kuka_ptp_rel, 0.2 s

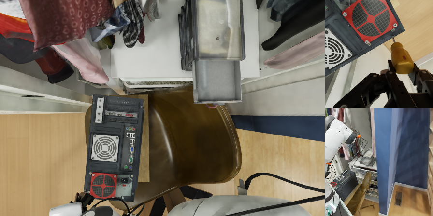R joints -4 49 64 -152 -110 141 80, 65 399 9, 6 24 -97, -96 27 0, 26. Camera 372 317 731, 5 -7 -100, 37 -93 8

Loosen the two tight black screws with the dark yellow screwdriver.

PTP_REL {A1 0.45, A2 0.36, A3 -0.51, A4 0.20, A5 -0.56, A6 -0.13, A7 0.34}
GRIP(0.0)
